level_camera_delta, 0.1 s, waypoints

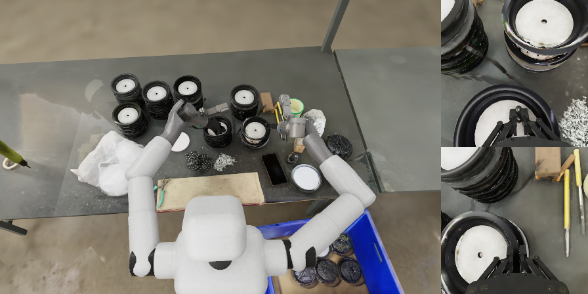R 215 1086 734, -28 77 57, 96 25 14, 9. L -4 1110 730, 62 76 18, 28 0 -96, 8. Camera 1202, -1 87 49, 100 2 0

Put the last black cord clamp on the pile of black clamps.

R500500500500499500491 L499480498500499501492
